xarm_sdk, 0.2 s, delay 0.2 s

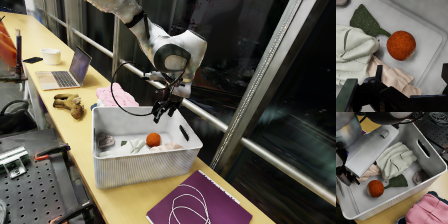R 692 29 174, -3 16 -99, 98 21 1, 83. Camera 292 -411 548, 60 63 -49, 78 -58 21
arm.set_servo_cartesian([692.4, 28.9, 174.5, 179.5, -9.2, 102.3])
arm.set_gripper_position(802)

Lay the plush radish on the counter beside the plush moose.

arm.set_servo_cartesian([690.9, 35.6, 124.8, 179.0, -8.8, 105.5])
arm.set_gripper_position(803)
